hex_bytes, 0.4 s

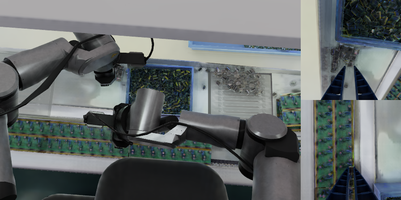R -101 1112 138, -35 94 3, 8 0 100, 9. L -133 1096 302, 1 100 0, 11 0 -99, 18. Camera 1127, 0 98 20, 100 0 0

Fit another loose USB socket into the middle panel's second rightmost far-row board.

7EC801834800800800FFF800800800800800800D3B
